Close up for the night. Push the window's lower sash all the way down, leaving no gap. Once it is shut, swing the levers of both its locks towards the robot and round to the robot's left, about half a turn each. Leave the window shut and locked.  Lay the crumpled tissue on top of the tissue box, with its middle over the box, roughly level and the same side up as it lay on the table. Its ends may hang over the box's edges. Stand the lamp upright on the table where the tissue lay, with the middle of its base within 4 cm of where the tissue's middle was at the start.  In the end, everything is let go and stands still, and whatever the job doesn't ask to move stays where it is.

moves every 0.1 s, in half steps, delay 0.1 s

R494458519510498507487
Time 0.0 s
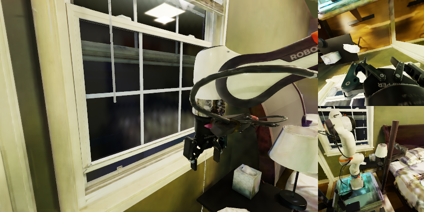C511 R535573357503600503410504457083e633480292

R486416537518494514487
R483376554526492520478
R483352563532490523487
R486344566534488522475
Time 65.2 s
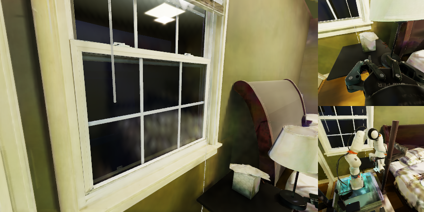C511 R676643407456534583590510543057e670505346

R561556520509514491500
R552552521508514492500
R546548520506512492500
R538546519505510493500
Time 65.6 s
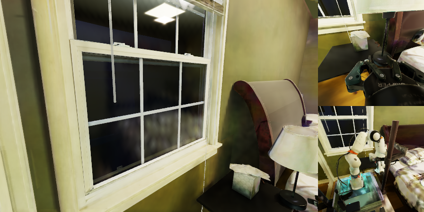C511 R684647409465533588594505535057e674510349

R532542516505508493500
R527538514505506493500
R524536511504504495500
R524534511504504495500
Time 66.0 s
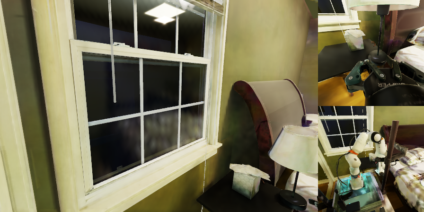C511 R688649411470532590595503531057e675512350

R524534511504504495500
R522534510504504495500
R516532509
R510530507
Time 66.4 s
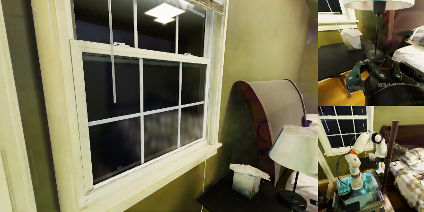C511 R690650412473531591596501528057e677514351

R507528505
R505526504
R503524503
R503522503
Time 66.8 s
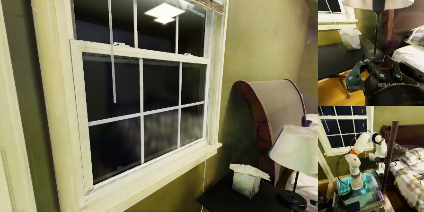C511 R691652412473531591596501528057e678515351

R504516502
R502510501
hold
hold
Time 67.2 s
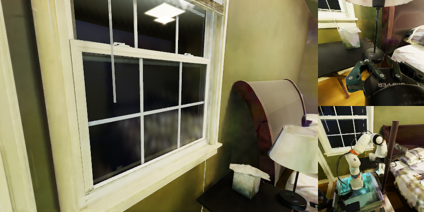C511 R691654412473530591596500528057e679517352

R497494501
R498494499
R498494499
R498494499
R498494499
R498494499
R498494499
R498494499
R498496499
R497498497
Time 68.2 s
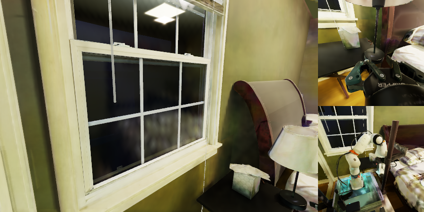C511 R691654413473530592596500528057e679518352

R497498497
R497500497
R497500497
hold
hold
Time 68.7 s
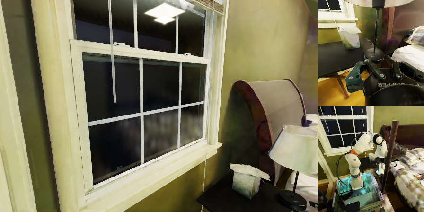C511 R691654412473530592596500528057e679517352

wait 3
R488506527
R477512553
R478512556
R476518570
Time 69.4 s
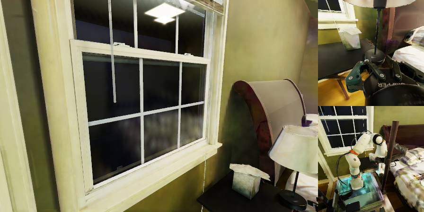C511 R688653416473529592596500528057e678517353

R480520574
R489522565
R490522561
R495524555
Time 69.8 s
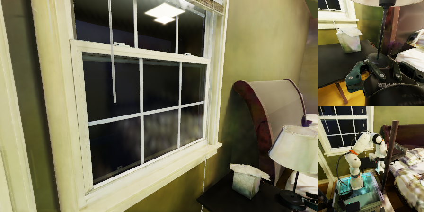C511 R684653425472529591596499529057e675517355

R498526549
R503526538
R502528534
R503528532497504503500
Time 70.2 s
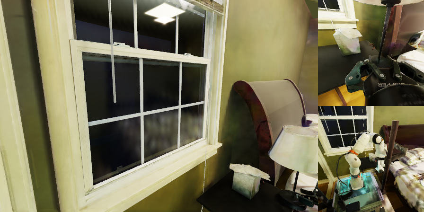C511 R683653429472529591596498529057e673518356

R503528532497504503500
R502526534
R502526534
R502526536
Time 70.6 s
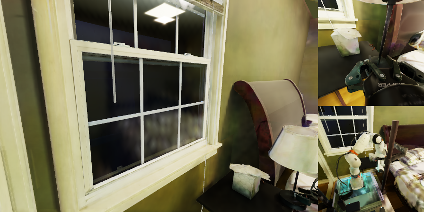C511 R682654432473530592596498529057e673518357

R502526529
R505526524497502503460
R505526518497502503460
R506526516497502503460
